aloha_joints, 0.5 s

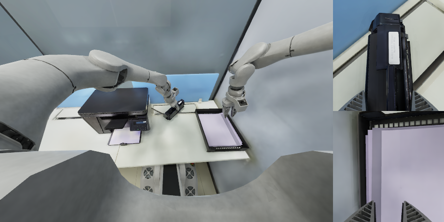R joints 54 -52 -150 -98 -26 47 54, 306 -409 182, 1 -30 -95, -1 95 -30, 34. L joints -15 9 120 -59 -110 34 7, 500 -53 63, 33 -29 -90, -65 -76 0, 60. Base. Head 0 47. Camera -114 25 678, 68 0 -73, 0 -100 0
[-0.259, 0.158, 2.098, -1.021, -1.924, 0.597, 0.125, 0.50, 0.937, -0.902, -2.617, -1.711, -0.451, 0.821, 0.949, 0.29, 0.000, 0.000, 0.000, 0.002, 0.823]

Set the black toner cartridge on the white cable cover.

[-0.213, 0.145, 2.058, -0.971, -1.867, 0.609, 0.109, 0.15, 0.937, -0.902, -2.617, -1.711, -0.451, 0.821, 0.949, 0.30, 0.000, 0.000, 0.001, 0.001, 0.821]
